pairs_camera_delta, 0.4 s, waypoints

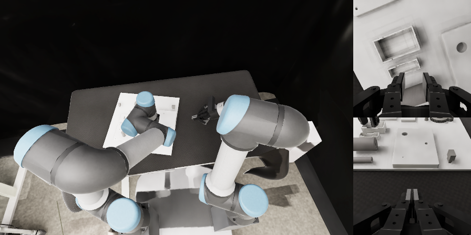R 105 0 1182, -77 24 59, 12 -85 50, 1. L -127 70 1145, 2 52 85, 47 -76 45, 25. Camera 1085, -2 -51 -86

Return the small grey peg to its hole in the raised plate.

R: position x=+0 y=+0 z=+0 grip=-1 | L: position x=-64 y=-15 z=+16 rotation rx=+0.9 ry=+17.8 rz=+29.5 grip=-1
